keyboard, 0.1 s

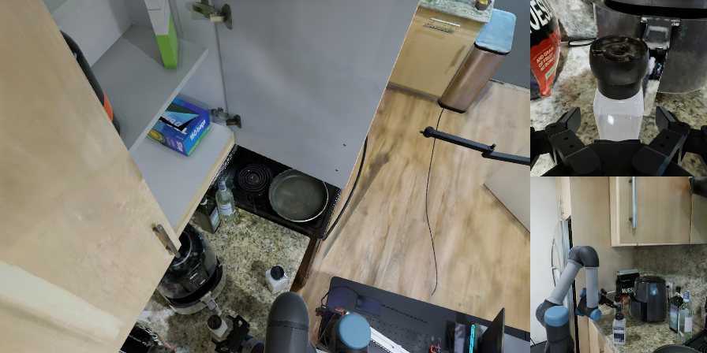R -168 1503 206, -72 50 48, 55 -1 83, 85. Camera 1603, 0 86 50, 100 0 0

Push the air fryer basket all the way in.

-
